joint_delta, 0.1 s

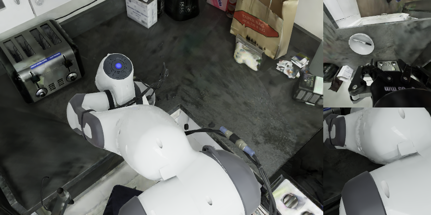R joints 32 -21 11 -152 17 157 -21, 368 342 233, 28 33 -90, -75 66 0, 88. Camera -195 -4 1112, 54 15 -83, 26 -97 0

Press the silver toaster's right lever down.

R526534489516529538460500
